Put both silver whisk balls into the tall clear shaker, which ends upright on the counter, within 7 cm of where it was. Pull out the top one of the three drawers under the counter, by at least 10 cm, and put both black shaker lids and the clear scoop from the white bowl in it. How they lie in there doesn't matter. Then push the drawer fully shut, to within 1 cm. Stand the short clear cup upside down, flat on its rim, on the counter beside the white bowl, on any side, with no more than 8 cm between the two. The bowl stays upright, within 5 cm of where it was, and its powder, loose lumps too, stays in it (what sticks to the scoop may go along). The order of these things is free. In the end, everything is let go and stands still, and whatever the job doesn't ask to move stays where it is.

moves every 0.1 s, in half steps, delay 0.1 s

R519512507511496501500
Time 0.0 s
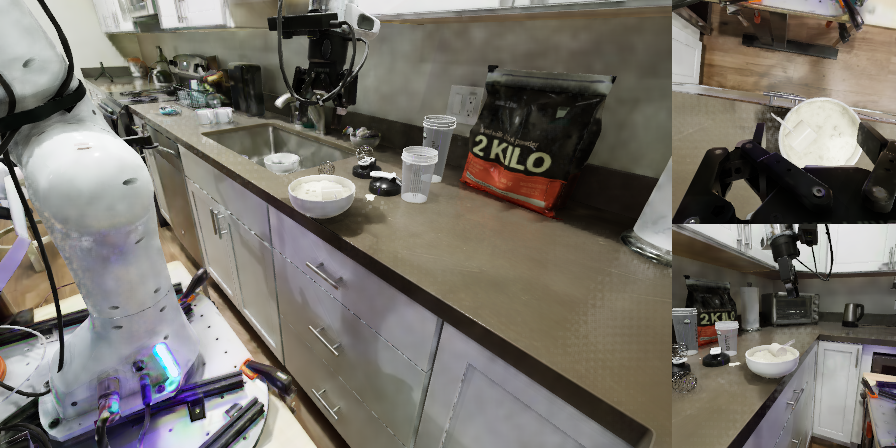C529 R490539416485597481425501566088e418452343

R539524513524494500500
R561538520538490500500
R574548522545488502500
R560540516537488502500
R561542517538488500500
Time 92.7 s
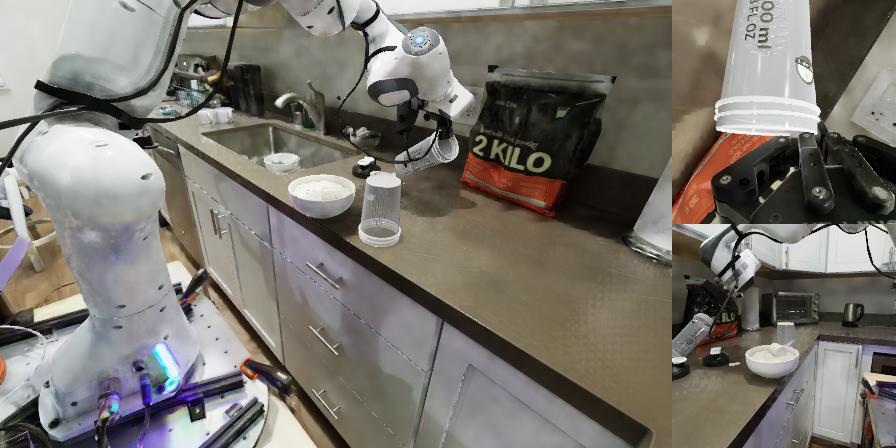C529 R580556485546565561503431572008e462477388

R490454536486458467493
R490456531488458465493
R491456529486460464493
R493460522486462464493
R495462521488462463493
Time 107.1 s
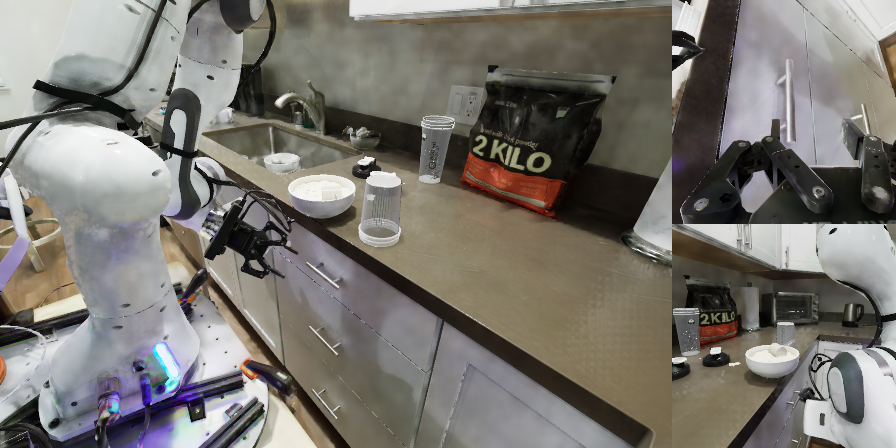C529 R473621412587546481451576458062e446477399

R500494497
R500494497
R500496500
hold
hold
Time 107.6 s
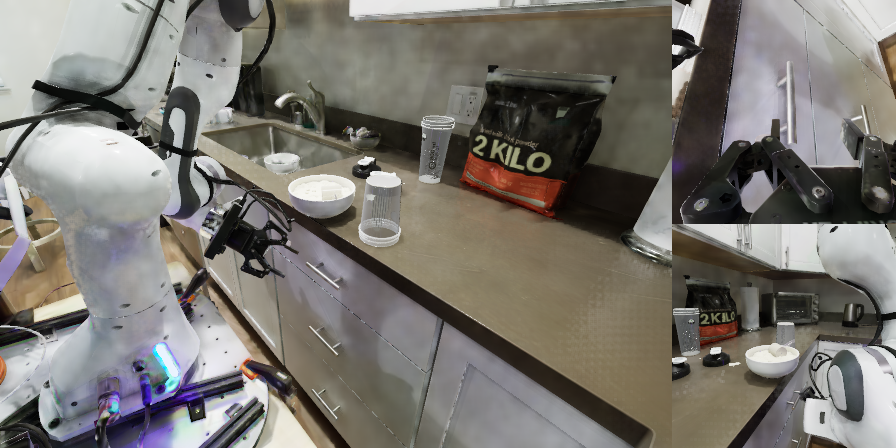C529 R473620412587546481451576458062e446477398

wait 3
R517508495
R534514490
R553524487
R567534488
R561536490
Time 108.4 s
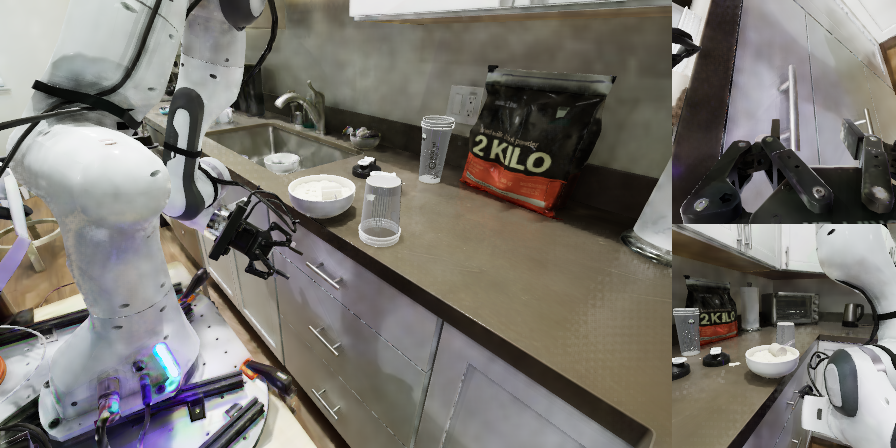C529 R477620411587545480451577459062e447477397

R551538491
R537536493
R528534499
R525532501
R525528504
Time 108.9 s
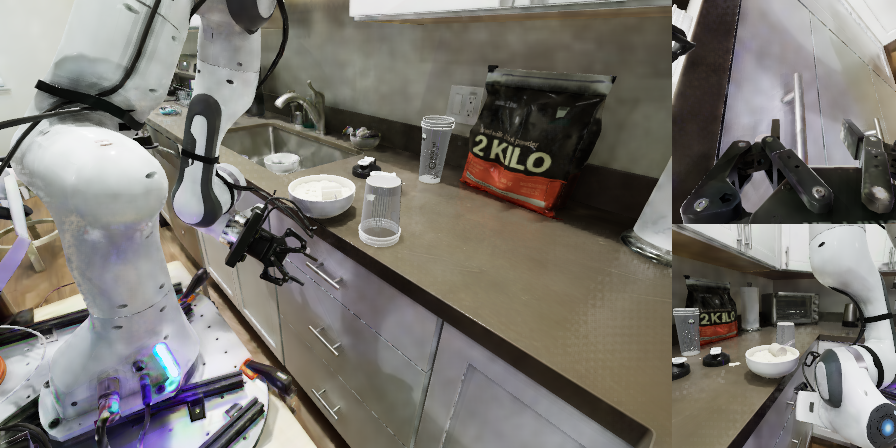C529 R485623408587545480451576458062e451478397

R526524508503498500493
R528522510503498500493
R526518511503498500484
R525514513501498501490
R519512512501498501482
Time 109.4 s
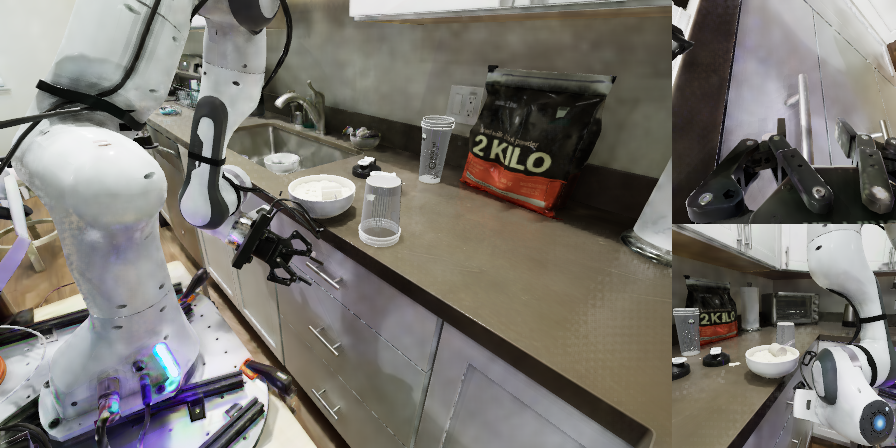C529 R489624408587545480451576458048e453478396

R516512512501498501490
R514510512501498501492
R512510511
R511510509501498499467
R511510509501498499467
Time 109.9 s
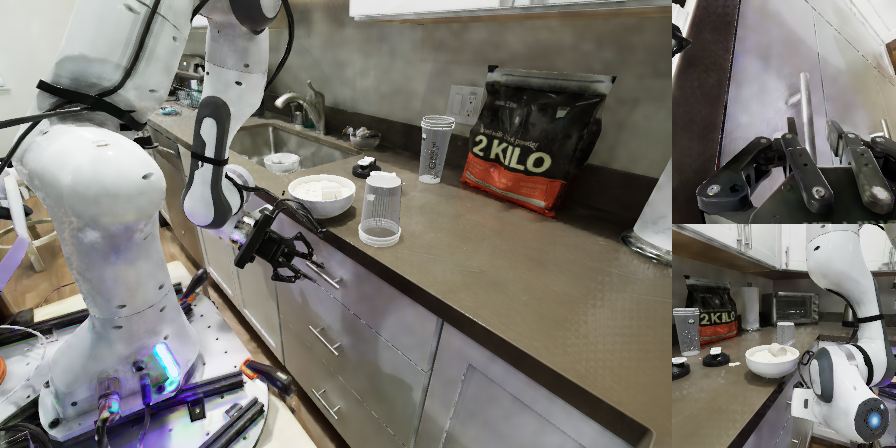C529 R490624409586546480450576459032e454478396

R510510508501498499470
R504510504500498500481
R505506506500498497488
R505506506501498499488
R505506506501498499488
R505506506
R505506506
R505506506
R505506506
R490506492500498500490
R474506480
R451506461493498507490
R428506441488498514490
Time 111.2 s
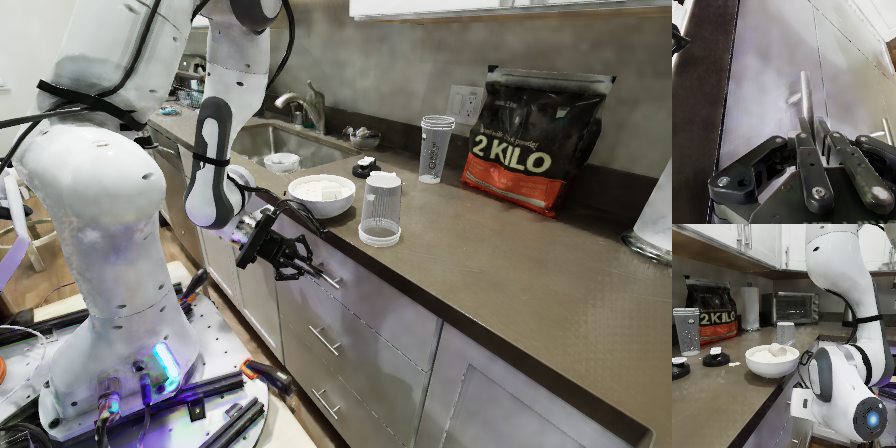C529 R490625409586547481450576459012e453478396

R413506428484498518490
R397506413480500523490
R389506407479502527490
R387508405477502529490
R410508425482502525490
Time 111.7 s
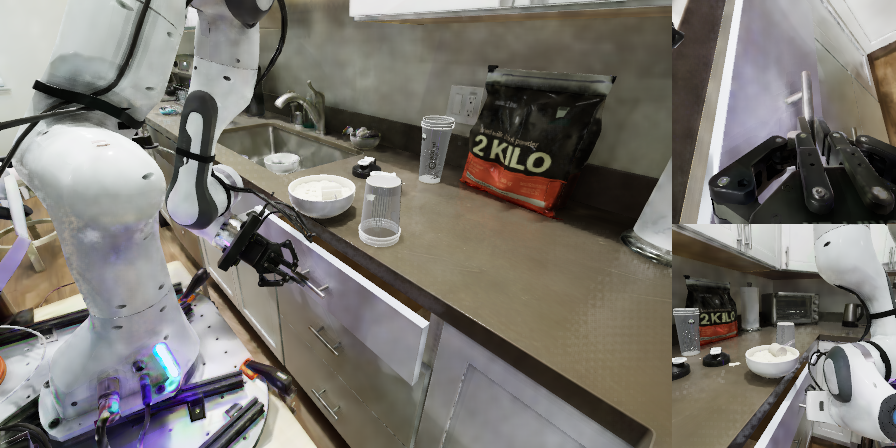C529 R480625400583551478445569453012e451475394

R412508426483502523490
R413508428483502523490
R412510426482502525490
R425510438486502521490
R428510441489502518490
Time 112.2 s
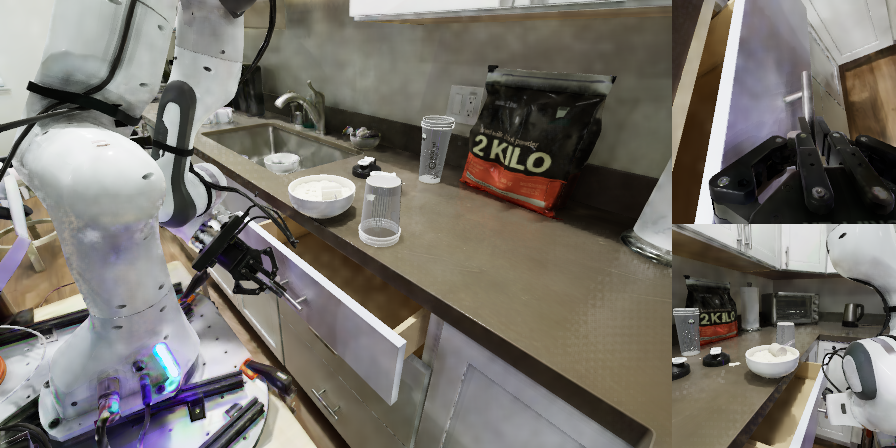C529 R469624391578557474439559447012e447472392

R435510446492502512490
R437510449494502511490
R440510452495504510490
R448510458497504508490
R455510465498504507490
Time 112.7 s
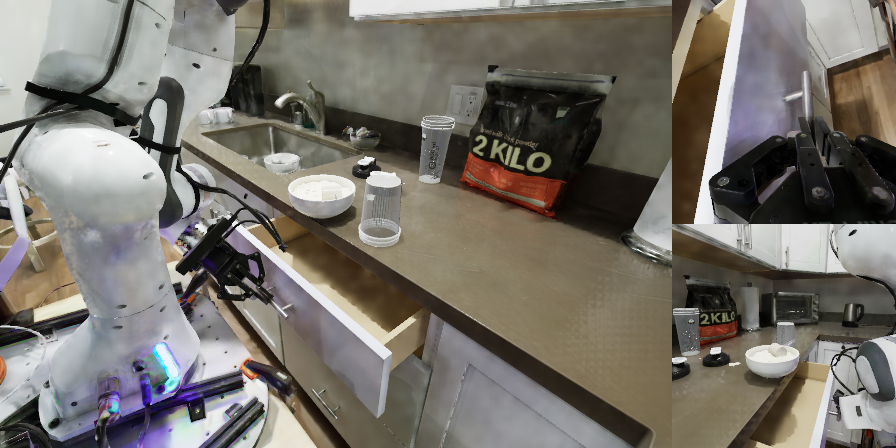C529 R463624386576559472438555445012e446471392

R462510470498504507490
R466510474498504507490
R469510474498504507490
R473510479498504507490
R477510483498504507490
R482510486498504507490
R486510491498504507490
R492510494498504507490
R493510495498504507490
R493510495498504507517
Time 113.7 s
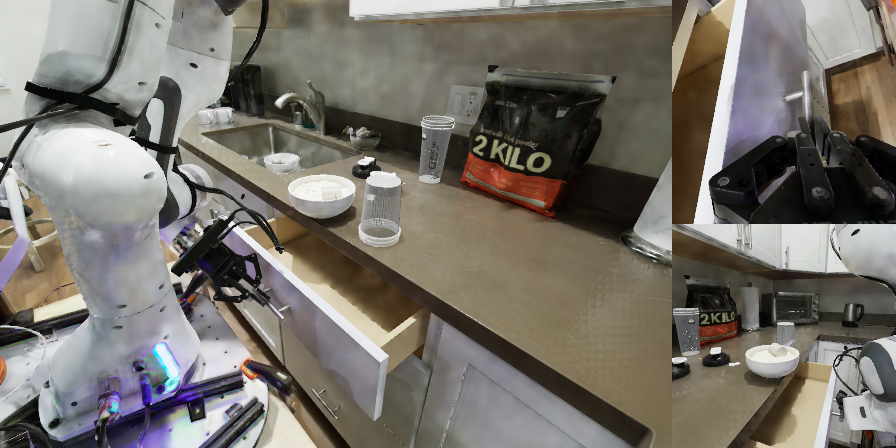C529 R461624385576559472437555444012e445471392

R493510495498504507517
R492510494500504506517
R496504496499504501507
hold
hold
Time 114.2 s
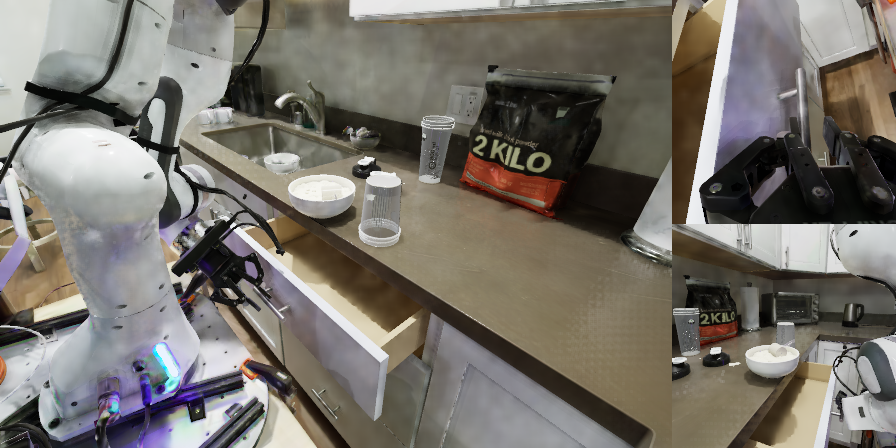C529 R461626384574561471435553445029e445471392

hold
R499500496
R499498496
hold
hold
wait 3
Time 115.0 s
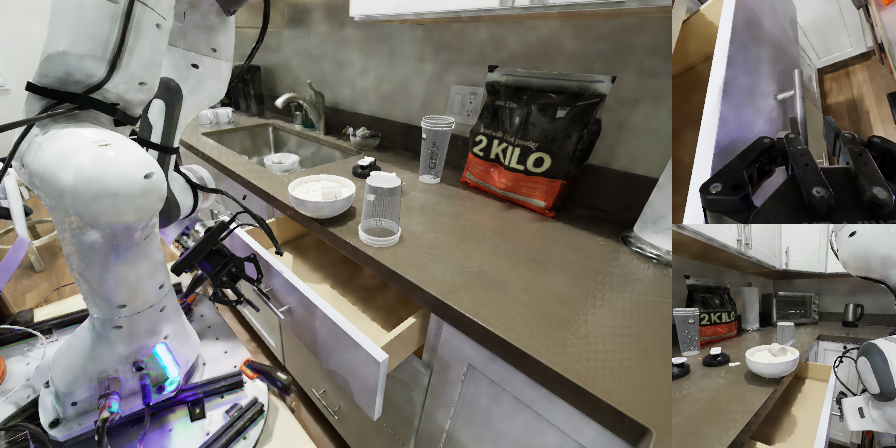C529 R460626384574561470434553446029e446471392

hold
hold
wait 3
R474478513
R448456523500500503500
R446420536496504517500
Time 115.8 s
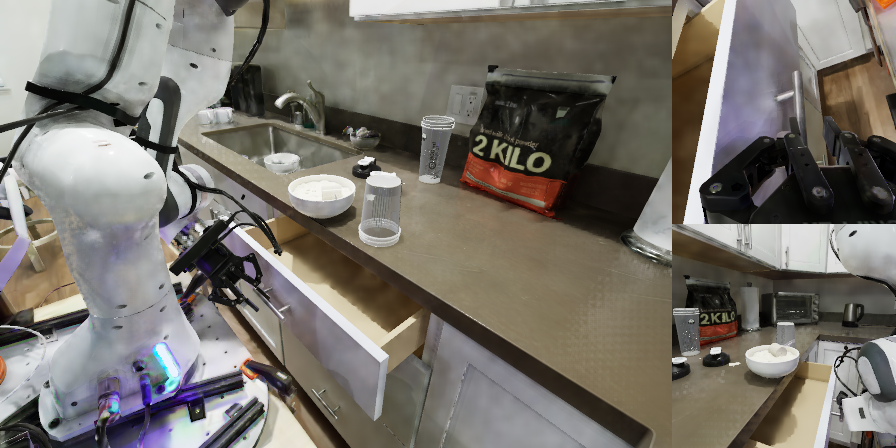C529 R459625384573560469434552446029e444470390

R453392543493508531500
R482368551494512541500
R509352551497514541500e262408240
R534340555502520536500e278442255
R541370549510510523500e327470306
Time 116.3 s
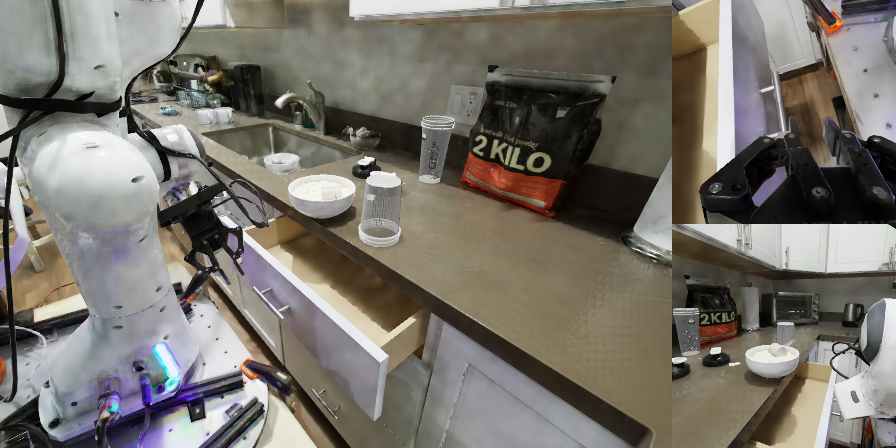C529 R446610389553570452417529451029e426457370

R544366555512514522500e371490339
R546366542511524515500
R546362539508538515500
R550364541508546512500
R555370542507552510500
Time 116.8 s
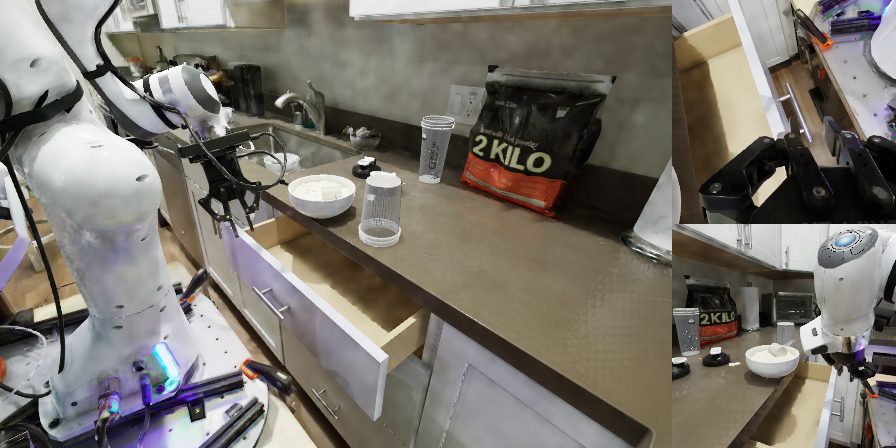C529 R452586397534578447407518467029e407454347

R560386545510554508500
R566402549510556505500
R570424553514556501500
R572442556514556498500
R553468541510542496500
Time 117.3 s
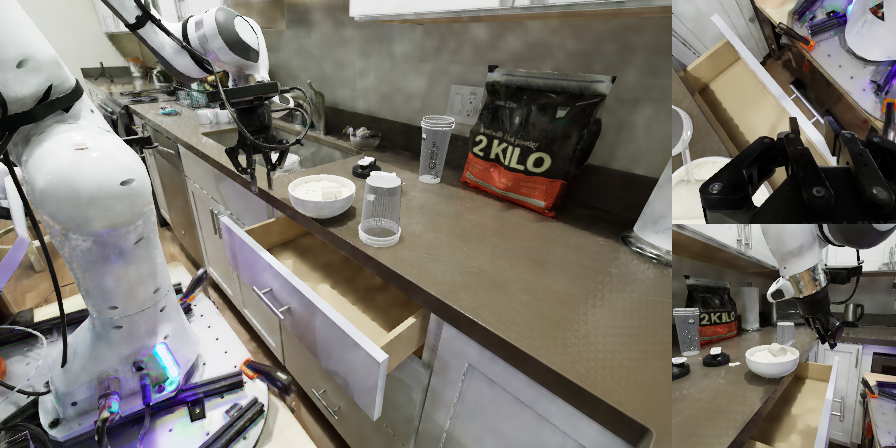C529 R463566406513583446401515499029e408453347

R556482544510544493506
R561488550515548489506
R572492559518552484507
R583496565522554483500
R565502551515542487500
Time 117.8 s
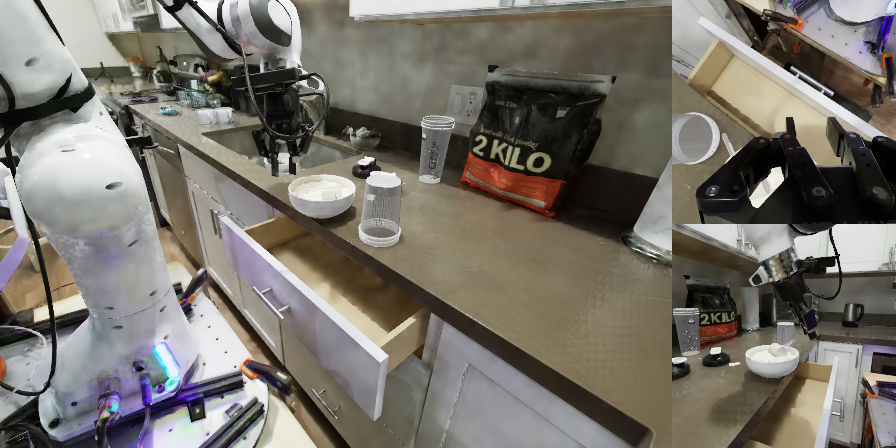C529 R473562415503588452405517526037e416453353

R567508553516542485500
R571512557518546484500
R560510545516538485500
R567510547516540485506
R575510553519544483506
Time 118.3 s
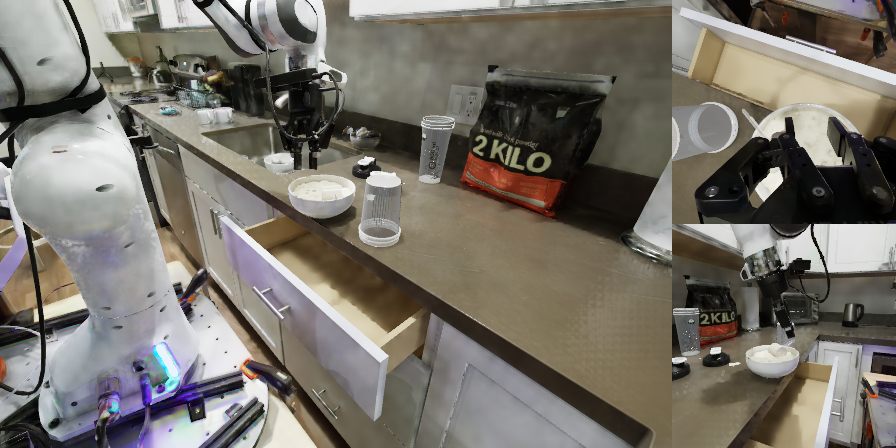C529 R483562424499592461415520549039e423453357

R562508544515536487500
R568508549516540485500
R575510553518544484500
R563510543515538487500
R569510546516540485505
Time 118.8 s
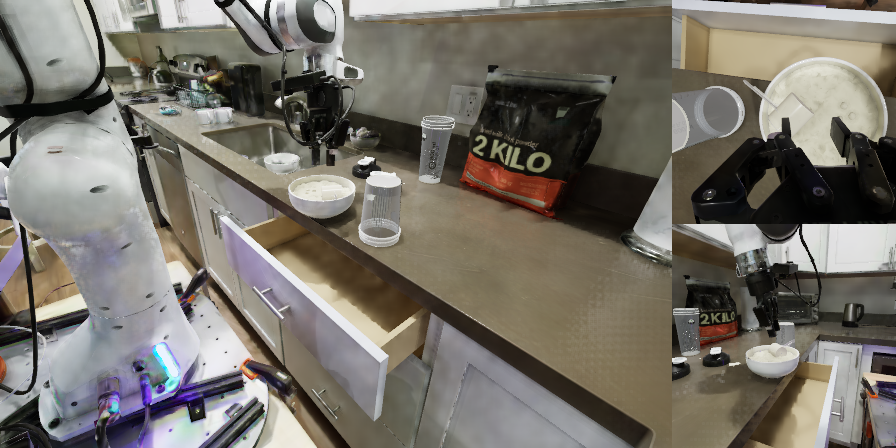C529 R493563433499596472429520567044e430454360

R577512552518544484505
R563508540515536487500
R571510543516540485500
R578510548518544484500
R567510539513536485500
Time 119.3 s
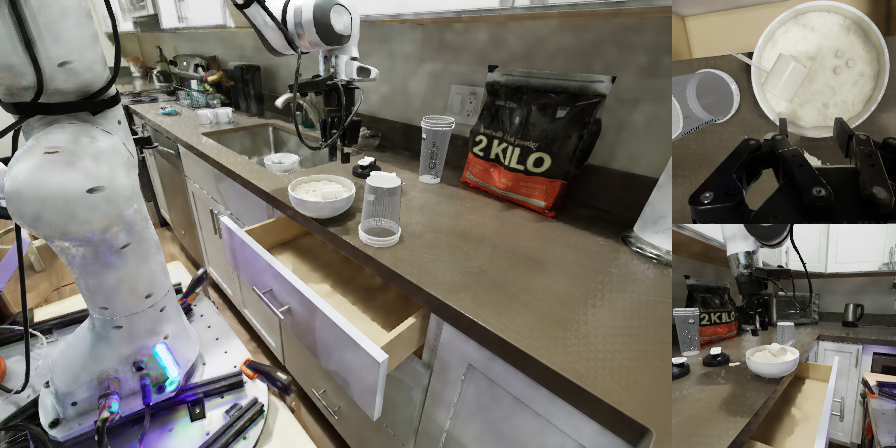C529 R502564441501598482446516582049e435455362

R573510542515538484506
R581512548516544482506
R570510536512536484500
R576510539514538482500
R584512545516542482500
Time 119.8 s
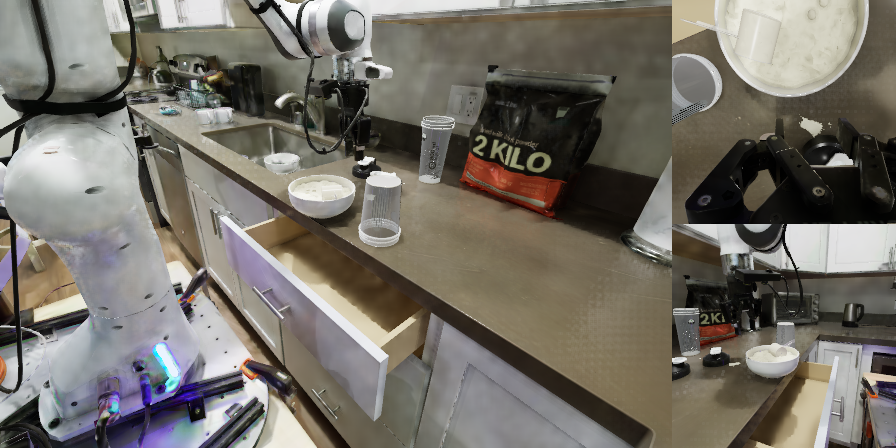C529 R511565450505600492466510593055e441457365

R572510535512534484500
R577512538513538485506
R580512544515540484506
R570510536512534484500
R568512536511534485500
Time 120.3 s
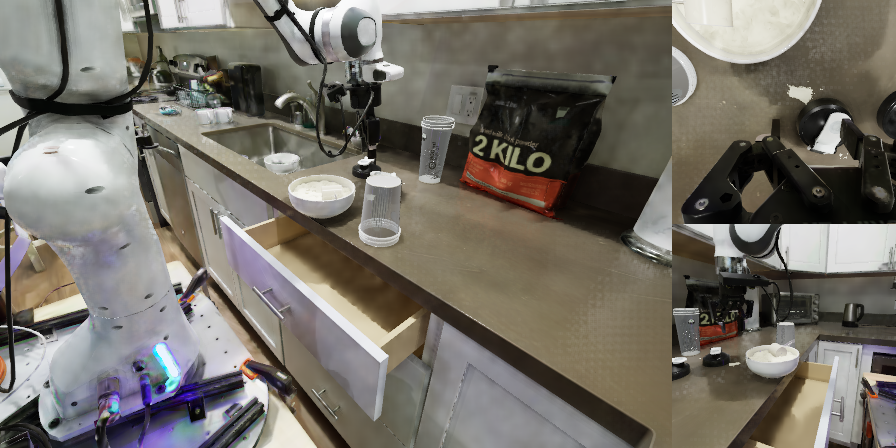C529 R522565458512599500487502599062e447459367

R563512534511532485500
R561510534511530485500
R557510530509526486500
R544510519506520489500
R540510515505518490500
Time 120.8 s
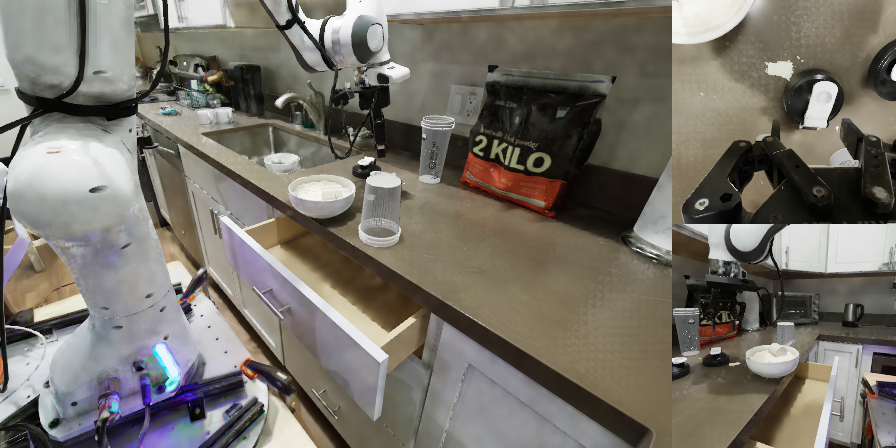C529 R529566464518598505502495600061e451461370

R538508512505516490500
R538508512505516490500
R538508512505516490500
R536508510503516492500
R535510512503516492500
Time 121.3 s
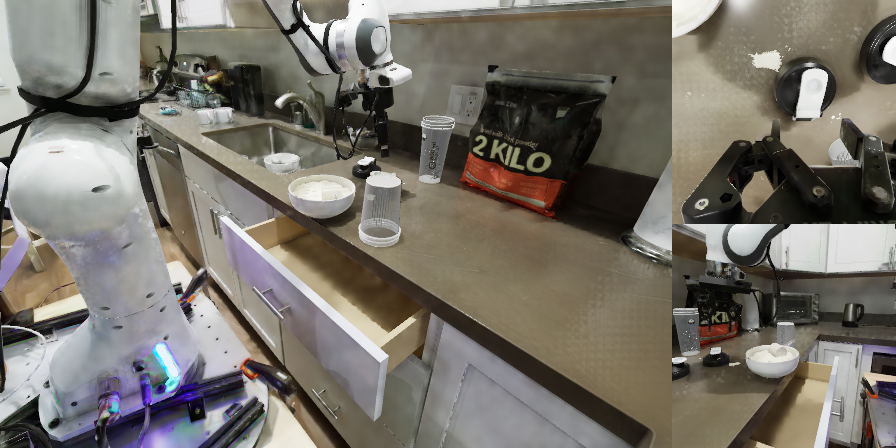C529 R533566467520598506509491599061e453463371

R532508509503512492500
R529508506502510493500
R525508501500508494500
R523508498500506494500
R520508498499506493500
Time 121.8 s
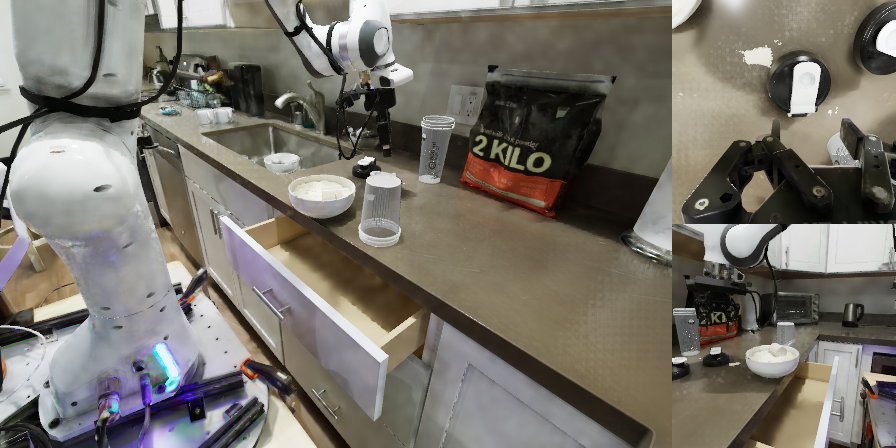C529 R535566468521597507513490599061e454464372

R519508497499506493500
R519508497499506493500
R514508498
R510506499
R506502500
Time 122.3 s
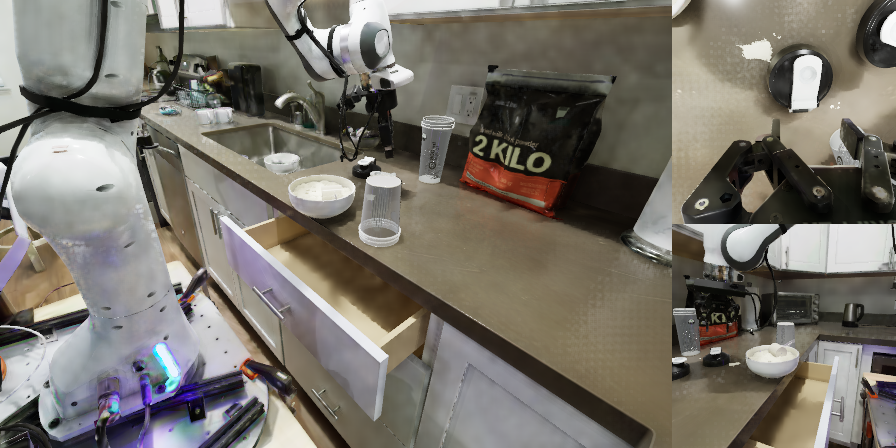C529 R537567468524597506515490598061e454464373

hold
hold
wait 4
R506526503497500506500
R511552506492500510500
R518580511489500515500
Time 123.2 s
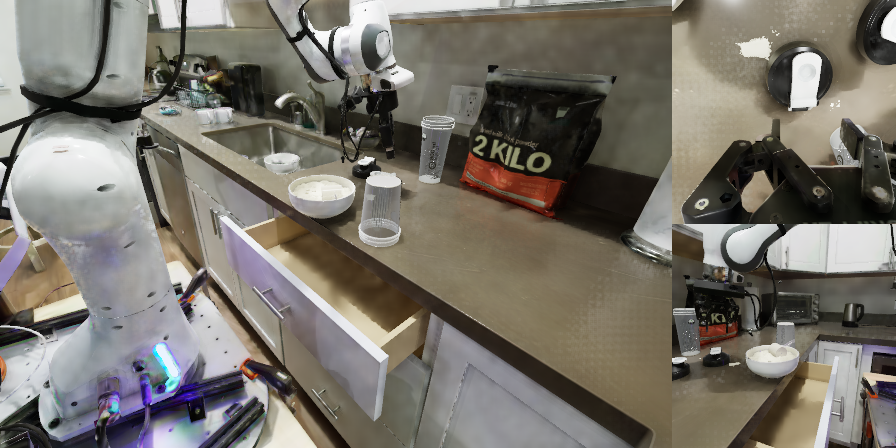C529 R537568468524597506516490598061e456465374

R522596512486502518500
R521576514488500514500
R518564511489500512500
R514552506491498511500
R508530503491498508500
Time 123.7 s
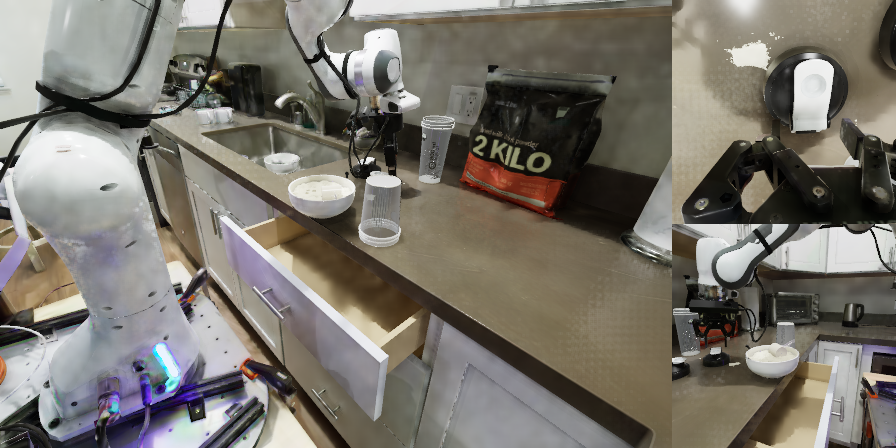C529 R540583470517599501518496598061e464472380

R506514500494498505500
R501502499496496504500
R500496497496496504500
R499496496496496504500
R499498496496496504500
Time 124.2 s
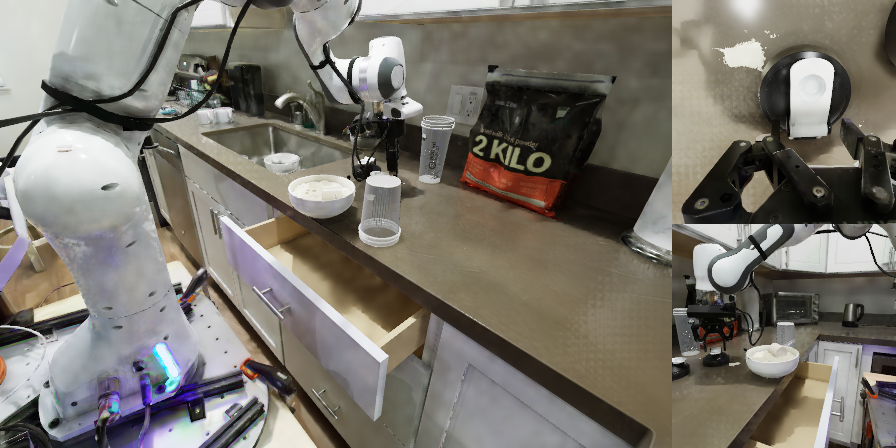C529 R541586470515599499518498598061e466475382

R497500497497496503460
R499502499499498501460
R497502500500498503460
R497502500501500501460
R497502500501500501460
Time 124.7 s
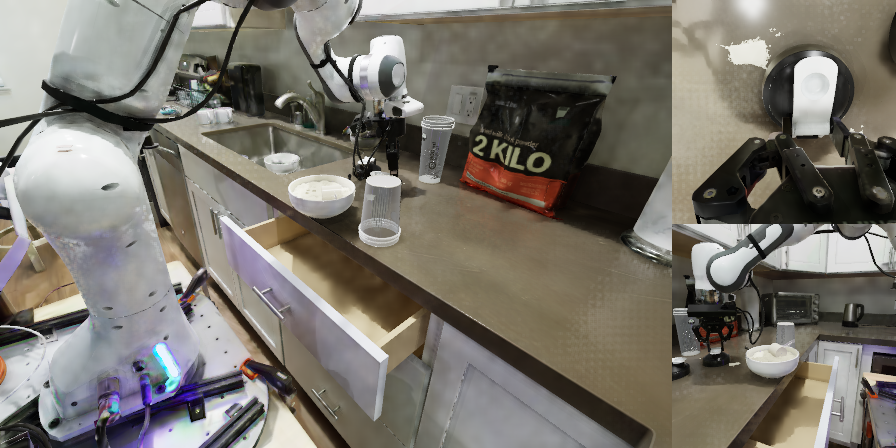C529 R541586470514599497517500599043e466476382

R497500500501500501460
R497500500501500501460
hold
hold
hold
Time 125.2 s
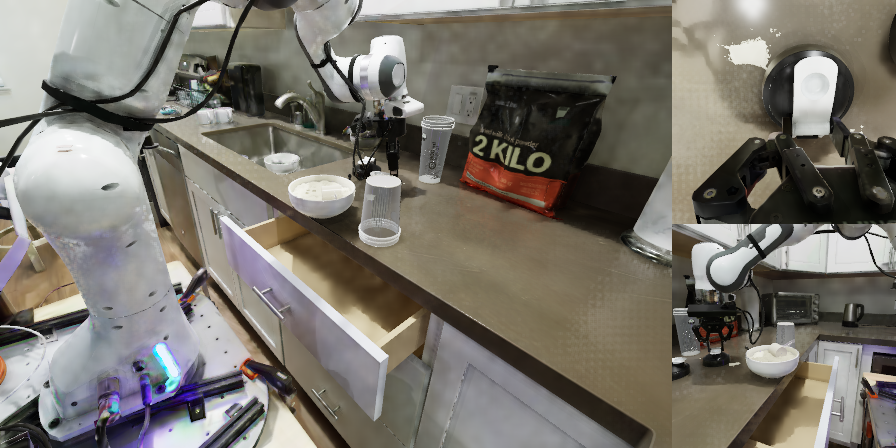C529 R541586470514599497516500599043e467476382

hold
R493482495504502496490
R489462491508502490490
R477436480512500486490
R463414466514502482490
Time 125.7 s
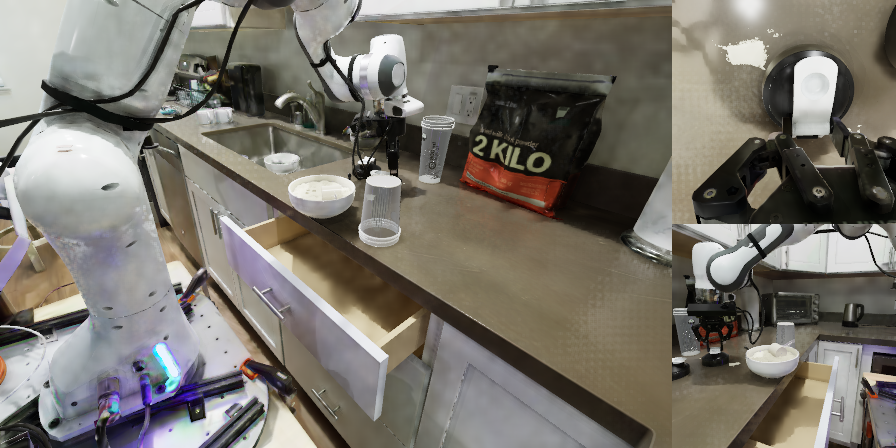C529 R541585471515599499516498599043e465475381

R455410457514502482490
R453418451512504484490
R461444460508504488490
R470468467506504492490
R481484479503504494490
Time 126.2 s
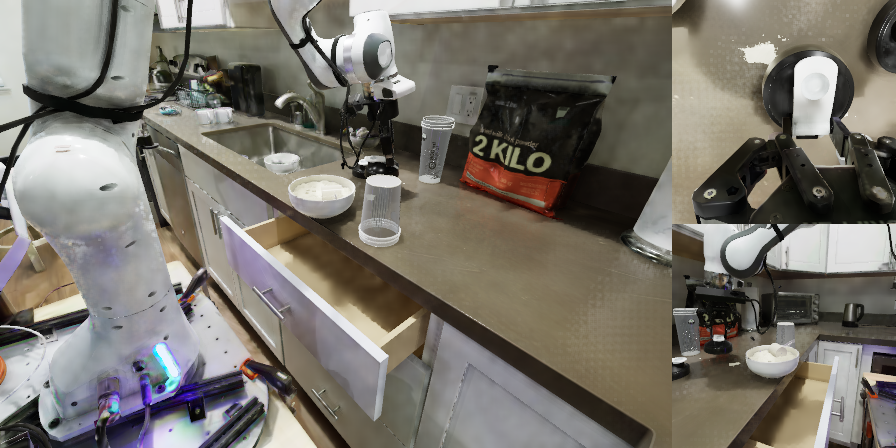C529 R536572467522597505515491599042e456466374

R489492485504504496490
R493494490504504496490
R493492493504504496490
R493490493
R495490494
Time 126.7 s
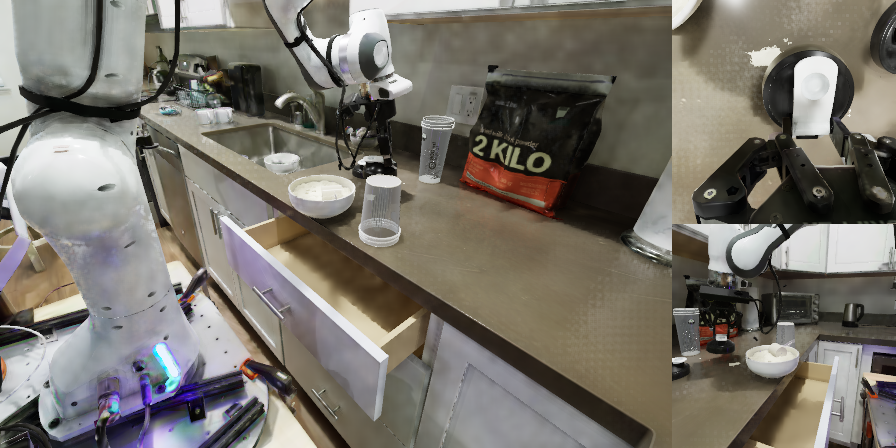C529 R535572465523597507516490598042e454464373

R497492497
hold
hold
R506504500
R506504500
